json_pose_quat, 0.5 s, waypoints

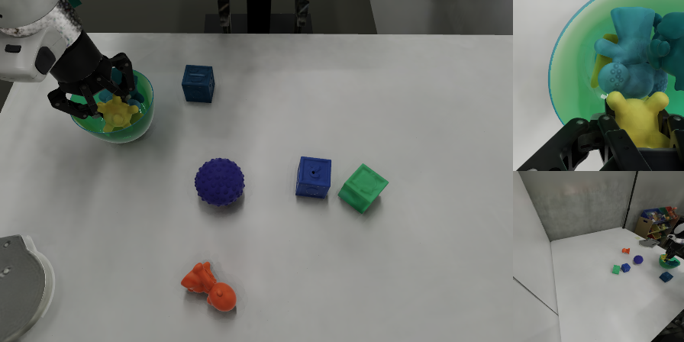R 543 -286 78, 0 14 -99, -55 83 11, 38. Camera 911 -43 556, -46 1 -89, 2 100 0
{"arm": {"position": [0.543, -0.286, 0.078], "rotation": [0.020, -0.286, 0.956, 0.065], "gripper": 0.038}}

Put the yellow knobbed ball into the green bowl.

{"arm": {"position": [0.545, -0.288, 0.081], "rotation": [0.020, -0.288, 0.955, 0.065], "gripper": 0.008}}
